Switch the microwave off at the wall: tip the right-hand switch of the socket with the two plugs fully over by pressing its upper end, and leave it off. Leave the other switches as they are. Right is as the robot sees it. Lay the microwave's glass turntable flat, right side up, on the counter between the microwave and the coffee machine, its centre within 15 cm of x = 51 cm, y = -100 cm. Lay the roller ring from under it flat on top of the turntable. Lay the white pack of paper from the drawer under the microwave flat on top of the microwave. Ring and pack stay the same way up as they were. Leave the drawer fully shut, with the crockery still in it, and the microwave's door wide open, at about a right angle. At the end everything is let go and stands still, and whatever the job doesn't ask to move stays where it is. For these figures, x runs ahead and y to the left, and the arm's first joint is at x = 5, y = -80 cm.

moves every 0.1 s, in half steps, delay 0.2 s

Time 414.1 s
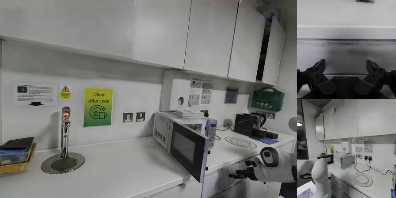C505 R657639480455553572585500553085e744535385

R503494497
hold
hold
hold
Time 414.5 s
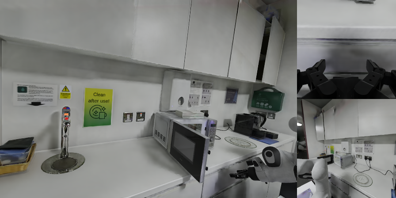C505 R658638479455553572585500553085e745532385

hold
hold
hold
hold
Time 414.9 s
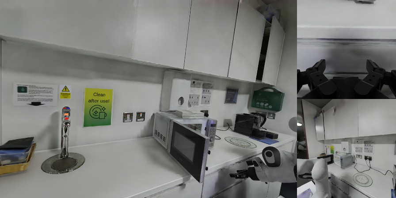C505 R658638479455553572585500553085e745532385

hold
hold
hold
hold
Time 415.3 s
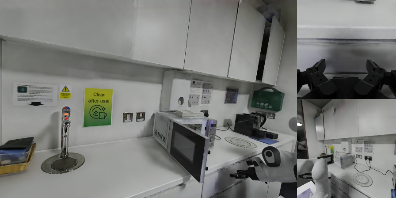C505 R658638479455553572585499553085e745532385

hold
hold
hold
hold
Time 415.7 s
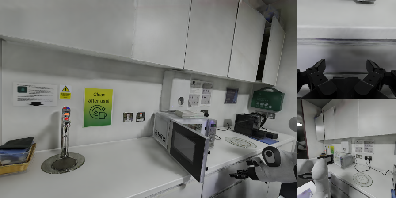C505 R658638479455553572585500553085e745532385

done
